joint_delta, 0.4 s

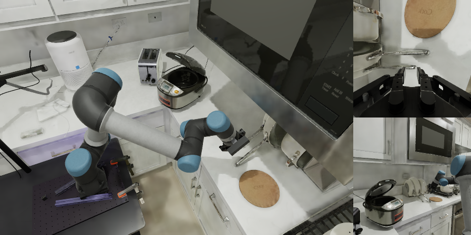R joints -217 -69 90 -136 -70 54, 695 -254 152, 52 3 -85, -85 -5 -52, 26. Camera 204 -655 927, 29 63 -72, 91 -42 0

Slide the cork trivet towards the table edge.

R452633352534492487503
